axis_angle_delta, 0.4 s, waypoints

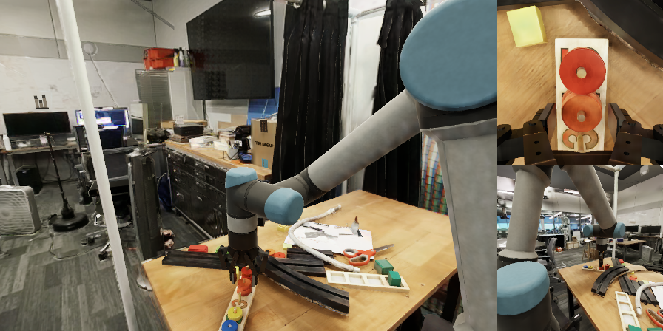R 491 169 56, 0 0 -100, -82 -57 0, 46. Camera 31 547 524, 73 -64 -25, -66 -75 -2

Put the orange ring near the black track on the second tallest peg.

position: 0.1 0.0 2.5; rotation: 0.19 -0.57 -0.80 0.1; gripper: 5.0
